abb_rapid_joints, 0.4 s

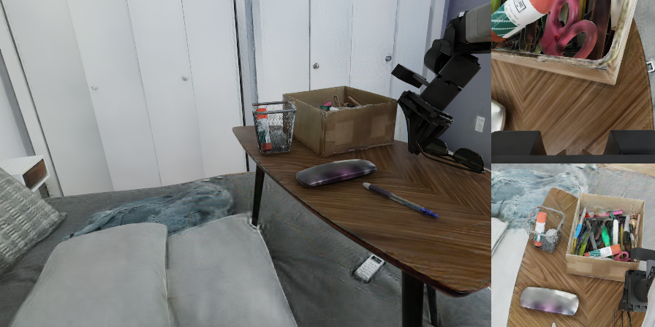R joints -17 141 122 -61 -30 -24, 479 -77 24, 30 43 -85, 23 -90 -38, 16. Camera -58 474 304, 88 -26 -39, -31 -95 -6
MoveAbsJ [-17.5,141.1,122.4,-60.5,-30.4,-24.0], vmax, fine, tool0;
g_MoveTo 16.5;

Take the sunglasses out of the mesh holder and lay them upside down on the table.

MoveAbsJ [-17.5,141.0,121.0,-60.3,-30.4,-24.0], vmax, fine, tool0;
g_MoveTo 1.7;
